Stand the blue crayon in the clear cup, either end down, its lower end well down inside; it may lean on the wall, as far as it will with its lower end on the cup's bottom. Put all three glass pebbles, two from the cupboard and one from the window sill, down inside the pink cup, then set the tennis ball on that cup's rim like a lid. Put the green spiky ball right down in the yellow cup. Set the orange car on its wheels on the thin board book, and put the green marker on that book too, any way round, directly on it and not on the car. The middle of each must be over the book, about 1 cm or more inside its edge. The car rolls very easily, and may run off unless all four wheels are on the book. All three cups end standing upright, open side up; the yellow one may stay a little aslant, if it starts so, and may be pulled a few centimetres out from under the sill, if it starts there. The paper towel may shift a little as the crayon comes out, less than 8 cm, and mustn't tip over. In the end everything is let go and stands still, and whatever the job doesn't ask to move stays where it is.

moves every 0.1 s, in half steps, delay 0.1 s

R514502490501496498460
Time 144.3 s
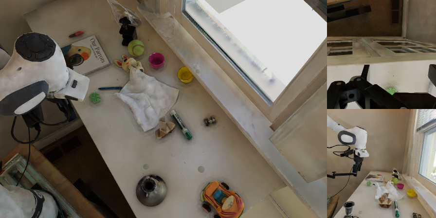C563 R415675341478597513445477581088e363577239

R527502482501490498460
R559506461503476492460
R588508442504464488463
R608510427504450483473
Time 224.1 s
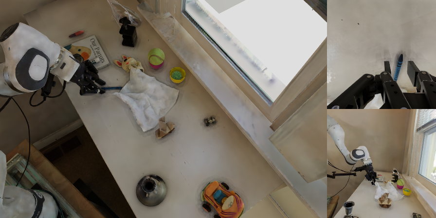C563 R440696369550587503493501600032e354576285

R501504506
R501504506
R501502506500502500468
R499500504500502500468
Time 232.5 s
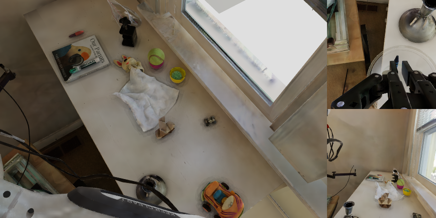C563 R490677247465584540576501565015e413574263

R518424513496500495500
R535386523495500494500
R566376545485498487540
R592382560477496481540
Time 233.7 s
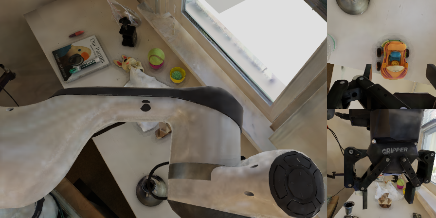C563 R529654273496599510567495574085e412574270

R520628489482502494500
R502602484487502498500
R496554485491502499500
R494518491494502498500
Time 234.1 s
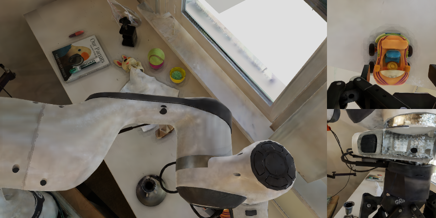C563 R533674273499600503566499575088e418576274

R497498493
R496494495
R495494494
R495494494
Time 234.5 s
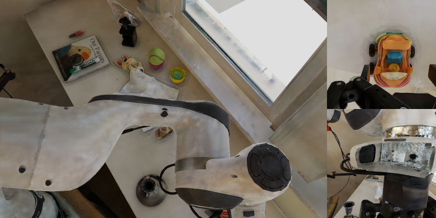C563 R533675273500600502566499575088e418576274

R493494495
R494494498
R494498501
R496500502
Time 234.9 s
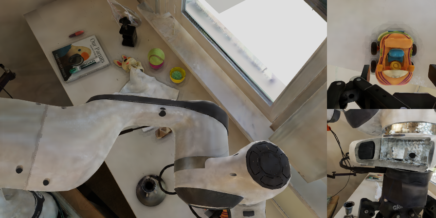C563 R533675272500600500566500575088e418576274

hold
hold
hold
hold
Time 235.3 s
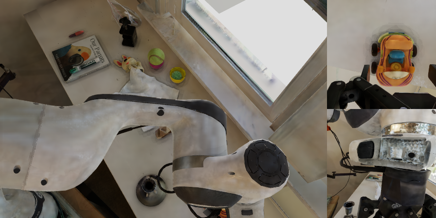C563 R533675272500600500567500575088e417576274

hold
R503518500500502500500
R504534501500504500500
R506566502500506500500
R510594503499508502500
R512594504500506503500
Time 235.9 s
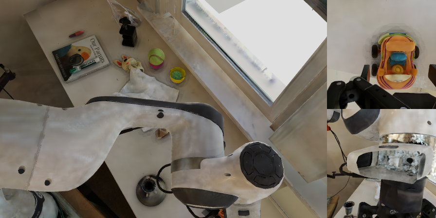C563 R532679272501600500568500574088e418576274

R514582505
R514552505
R514526505
R512510504
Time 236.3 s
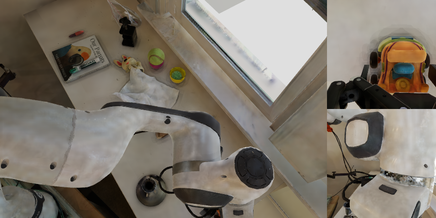C563 R532690272499600498569502573088e422578276

R511504505
R509504504506502499461
R509506504506502499461
R509506501503500500464
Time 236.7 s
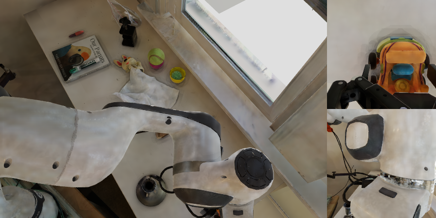C563 R533690273500600499569501572080e422579277

R508508499502500501474
R507506497502498501483
R507506497502498501483
R504488501500498500483
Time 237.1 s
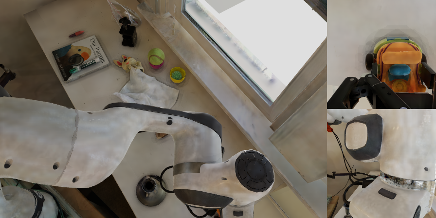C563 R533690273500600500570500571066e423579277

R503470502
R495436531
R487402560499496502490
R460382604500488503490
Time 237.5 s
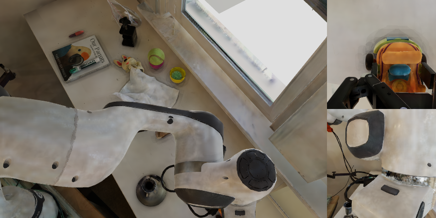C563 R534688274501600501570499571066e422578277

R436374631498484503490
R399398642496478502490
R371424637494474501490
R346458624494470501490
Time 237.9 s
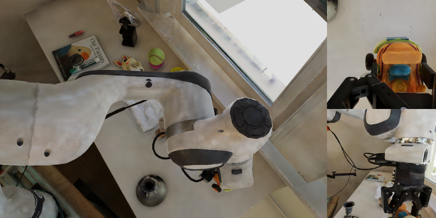C563 R528673296500600502562498578066e414575276

R329480609494468501490
R323492600494464501490
R324494596496462499490
R328494596496460495490
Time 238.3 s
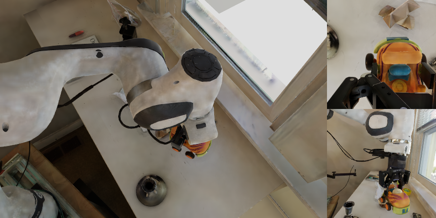C563 R507671317498600501546500589066e401571273

R336494597497458493490
R340494597497458493490
R343496597497458493490
R348496596497456493490
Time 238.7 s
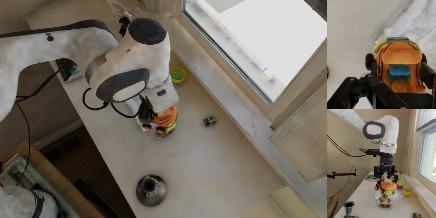C563 R479671337497600501522500598066e390569269

R351498595499456492490
R354498598500456493490
R355498601501456496490
R354496602501456496490
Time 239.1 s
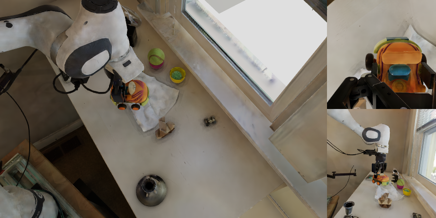C563 R460672353498600499501501600066e385569268

R356496606502458497490
R356498609502458497490
R357498612501460498490
R359500618500462500490
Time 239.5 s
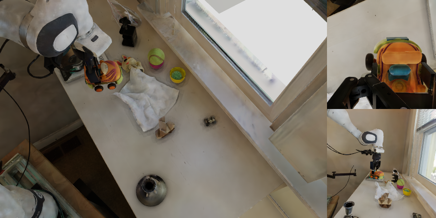C563 R437672370500600499478501598066e383569270

R362500625500464500490
R362504632500468500490
R361508637500472500490
R383536620500480500490
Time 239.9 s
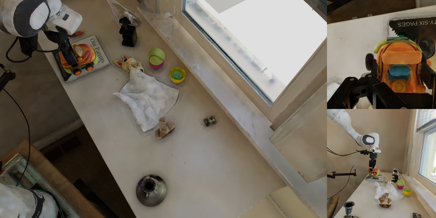C563 R414673387500600500458500591066e384569277

R405560602500486500490
R452572567498494499490
R487570540
R507542522499502494490
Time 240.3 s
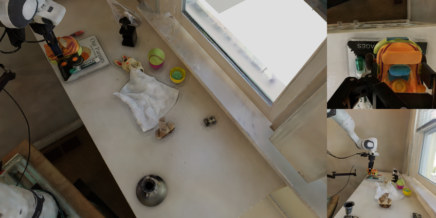C563 R398681400497600500451498587066e387571288

R511516513500502493490
R511496508500502493490
R511486505500502493490
R509488504500502493490
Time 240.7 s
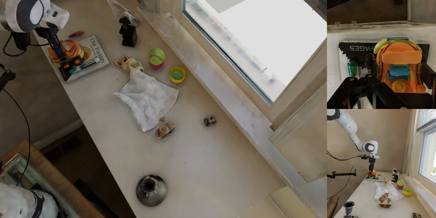C563 R398686402496600500450498587066e389573293

R509488501500502493490
R507490500499502494490
R504494498
R501496496
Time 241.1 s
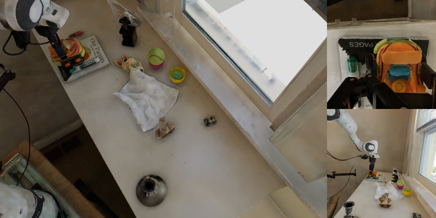C563 R399685402499600500451499587066e389573293

R499496494
R501498496
R501498496
R501498496
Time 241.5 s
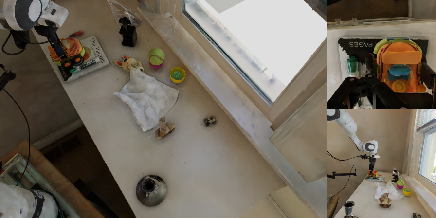C563 R399685402499600500451500587066e389573293

R501498496
hold
hold
hold
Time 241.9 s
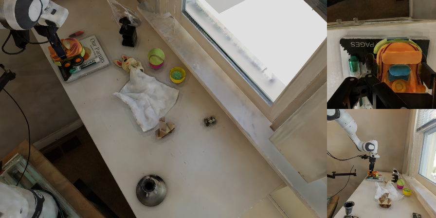C563 R399685402499600499451500587066e389573293

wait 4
R500504500
R500508500
R502512501
R502516501
R502516501
R502514501
R500514503500500500522
R500512503501498498522
R502512504501498498522
R499510504503500500514
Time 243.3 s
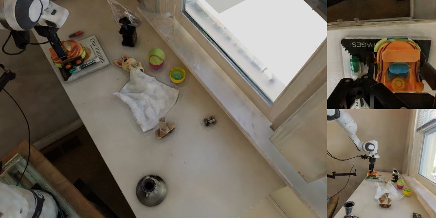C563 R399686401500600499451501587078e389573292

R499494504502500501505
R499476504
R500438500
R500402497
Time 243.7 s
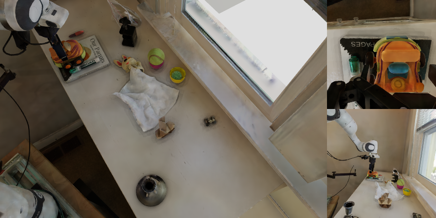C563 R399685402500600500451500587088e389572292

R495368472
R490346451
R483356427
R480372410
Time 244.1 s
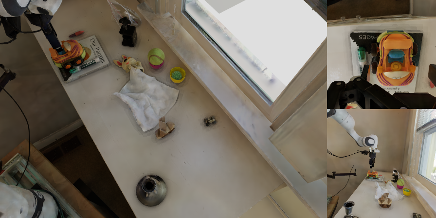C563 R400667399502600500452501588088e385570284

R481406416499496504500
R483438427499496504500
R485468448498496506500
R487488464498496506500
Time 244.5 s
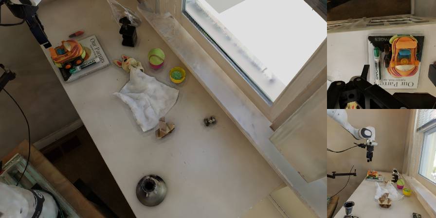C563 R399655391503600501453501588088e381569274

R487498476499496509500
R487500484499496509500
R488498486499494509500
R488496489500494507500
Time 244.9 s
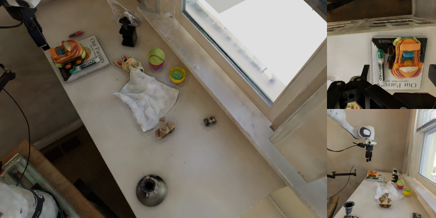C563 R399655389503600500453501588088e380569271

R491494489499496504500
R494494491
R496496492
R499498494
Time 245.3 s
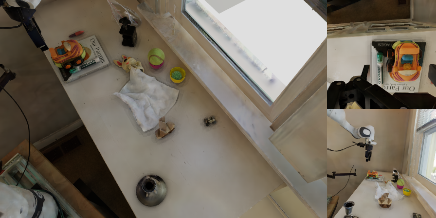C563 R397654388500600500451500587088e380569270

hold
hold
hold
hold
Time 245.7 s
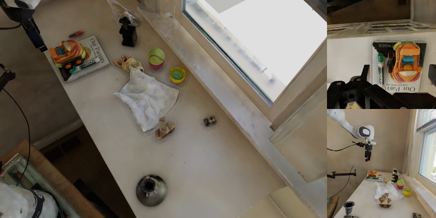C563 R397654387500600500451500587088e379569270

hold
hold
hold
hold
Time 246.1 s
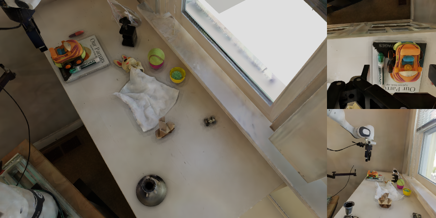C563 R397654387500600500451500587088e379569270

hold
hold
hold
hold
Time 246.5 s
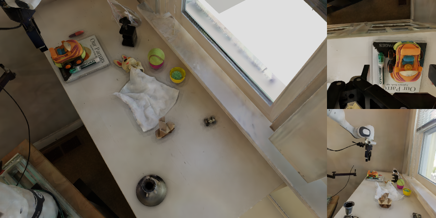C563 R397654387500600500451500587088e379569270

hold
hold
hold
hold
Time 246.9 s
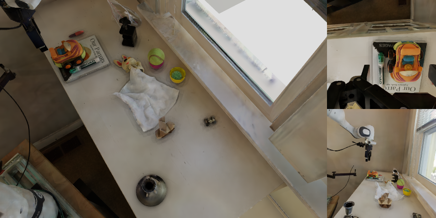C563 R397654387500600500451500587088e379569270

done
